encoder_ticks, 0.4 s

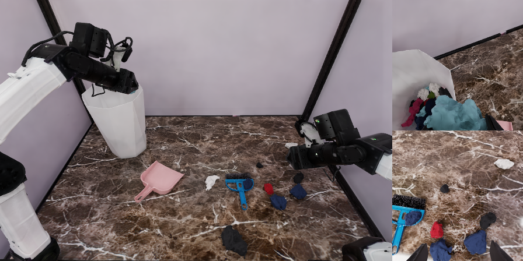R joints 22 61 49 -40 5 7, 285 -318 181, 62 12 -78, 18 -98 -1, 61. L joints -21 102 117 -55 0 1, 449 227 354, 71 -29 -64, -38 -92 -1, 44. Camera -158 -3 676, 76 1 -65, 1 -100 -1
2295,2737,2605,1598,2106,2122,61,1808,3204,3378,1420,2045,2064,44

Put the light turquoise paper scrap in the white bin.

2299,2739,2618,1585,2115,2120,61,1940,3290,3425,1447,2045,2052,38
